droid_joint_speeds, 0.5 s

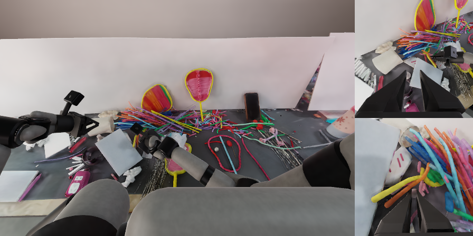R joints 1 -6 -54 -89 -18 39 -8, 464 244 29, 51 63 -58, 84 -51 18, 9. L joints 45 65 74 -133 56 56 -43, 420 394 204, 65 -31 -69, -42 -91 1, 30. Torso joints 590. Base. Camera 66 61 592, 70 0 -71, 0 -100 0

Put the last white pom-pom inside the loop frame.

[-0.02, 0.40, -0.12, -0.79, 0.16, 0.59, 0.00, 0.95, 0.00, 0.00, 0.00, 0.00, 0.00, 0.00, 0.00, 0.67, 0.000, 0.000, 0.000, 0.000]
